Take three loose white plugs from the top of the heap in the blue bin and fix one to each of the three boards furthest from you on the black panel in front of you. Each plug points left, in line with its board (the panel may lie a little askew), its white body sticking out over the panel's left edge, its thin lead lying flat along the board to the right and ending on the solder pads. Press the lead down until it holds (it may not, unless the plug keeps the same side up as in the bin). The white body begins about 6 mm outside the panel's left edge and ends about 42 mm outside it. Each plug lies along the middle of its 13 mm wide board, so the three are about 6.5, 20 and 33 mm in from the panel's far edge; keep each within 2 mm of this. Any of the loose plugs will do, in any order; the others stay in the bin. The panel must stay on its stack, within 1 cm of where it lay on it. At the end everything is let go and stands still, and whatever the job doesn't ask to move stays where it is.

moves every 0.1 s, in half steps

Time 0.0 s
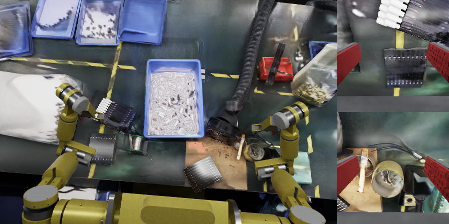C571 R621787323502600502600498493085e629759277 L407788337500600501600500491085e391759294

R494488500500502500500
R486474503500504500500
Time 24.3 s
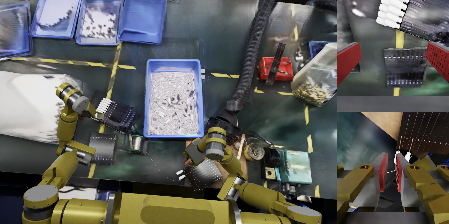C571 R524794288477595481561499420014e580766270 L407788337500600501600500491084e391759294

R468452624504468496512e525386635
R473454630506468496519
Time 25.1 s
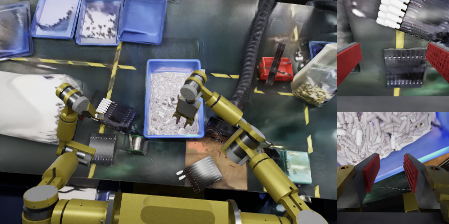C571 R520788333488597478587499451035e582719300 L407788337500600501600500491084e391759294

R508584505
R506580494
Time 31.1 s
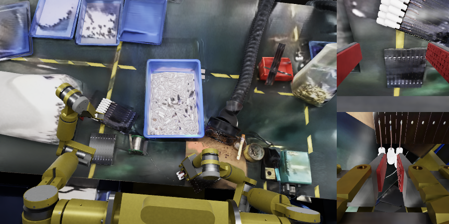C571 R522810273477596485548498412015e592775261 L407788337500600501600500491084e391759294

R515472509500500500493
R529472518502502500493
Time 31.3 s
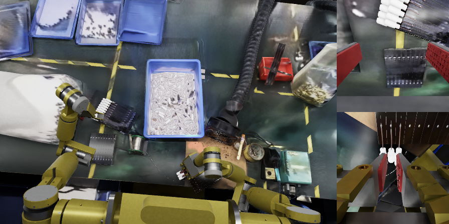C571 R524806274476596486548499412009e591775262 L407788337500600501600500491084e391759294

R525492516502502500487
R517512511
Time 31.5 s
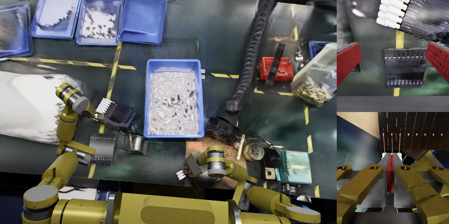C571 R526806276476596487547499412000e593775262 L407788337500600501600500491084e391759294

R510522503
R504524500
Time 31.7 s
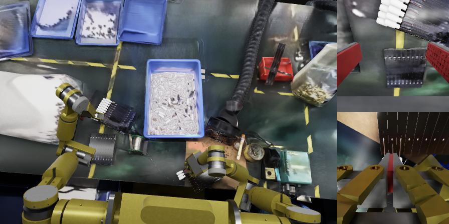C571 R527808276476596487547499412000e594775262 L407788337500600501600500491084e391759294

R502520500e501510482
R502516500e497510480
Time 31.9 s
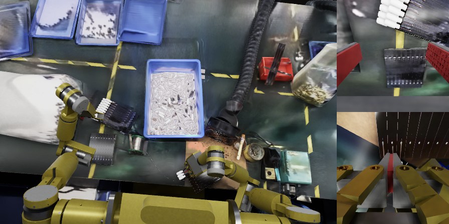C571 R527810276477596487547499412000e595776260 L407788337500600501600500491084e391759294

R498512498
R500512500
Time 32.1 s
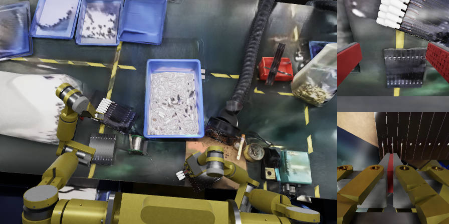C571 R527811276476596486547499412000e595777259 L407788337500600501600500491084e391759294

R500508500
hold
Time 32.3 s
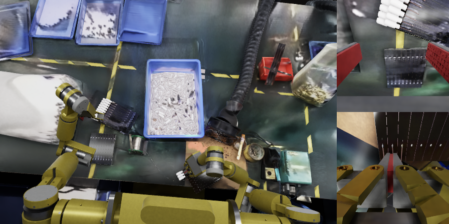C571 R527812276476596486547499412000e595777259 L407788337500600501600500491084e391759294

hold
hold
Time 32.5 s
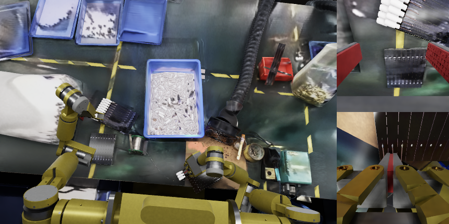C571 R527812276476596486547499412000e595777259 L407788337500600501600500491084e391759294

R500490500500500500514
R500482500500500500509
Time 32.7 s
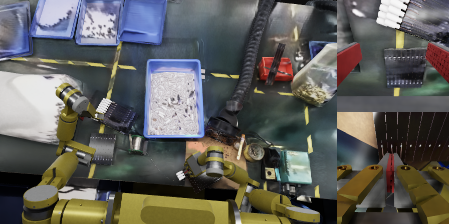C571 R527811276477596486547499412004e595777259 L407788337500600501600500491084e391759294

R496464498500500500537
R492446497500500500529
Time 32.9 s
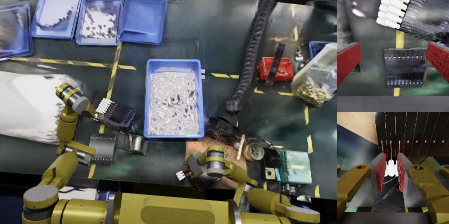C571 R527807275477596486547498412025e592776260 L407788337500600501600500491084e391759294

R488440495500500502540
R485440493500500502539
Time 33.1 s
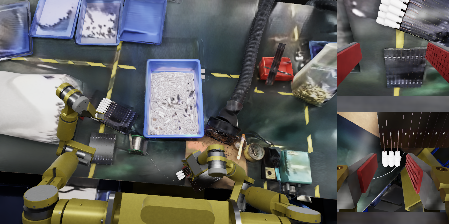C571 R526801275477596486547498412050e587774262 L407788337500600501600500491084e391759294

R488456497500500502540
R490472499500500502525e470490502
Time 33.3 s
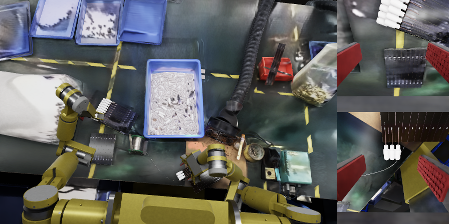C571 R525797275477596486547499412076e582772262 L407788337500600501600500491084e391759294

R494488498500500500511e490494505
hold
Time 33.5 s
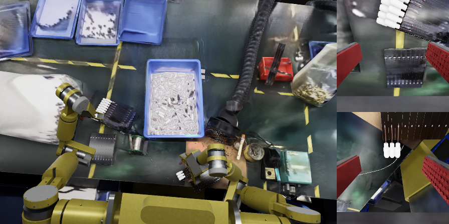C571 R524796274476596486547498412082e581772262 L407788337500600501600500491084e391759294

hold
hold
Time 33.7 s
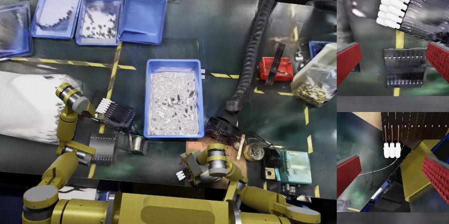C571 R524796275477596486547498412082e581772263 L407788337500600501600500491084e391759294

hold
hold
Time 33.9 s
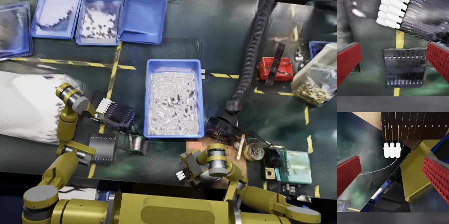C571 R524796275477596486547498412082e581772263 L407788337500600501600500491084e391759294

hold
hold
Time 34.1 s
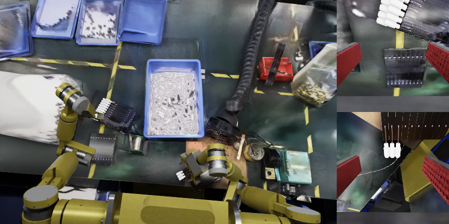C571 R524796275477596486547498412082e581772263 L407788337500600501600500491084e391759294

hold
hold
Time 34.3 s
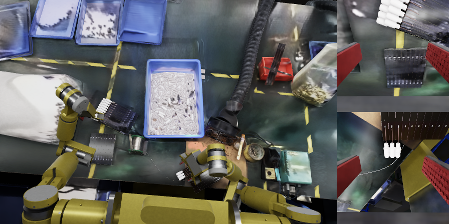C571 R524796275477596486547498412082e581772263 L407788337500600501600500491084e391759294

hold
hold
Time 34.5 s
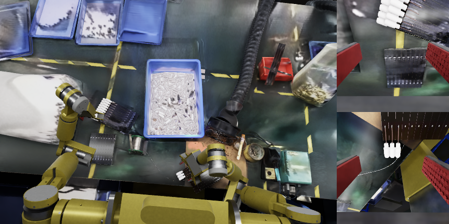C571 R524796275477596486547498412082e581772263 L407788337500600501600500491084e391759294

hold
hold
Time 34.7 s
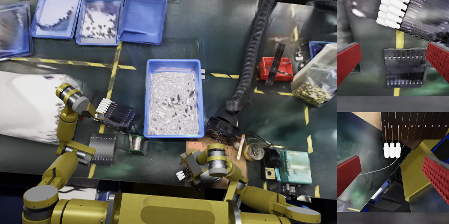C571 R524796275477596486547498412082e581772263 L407788337500600501600500491084e391759294

done
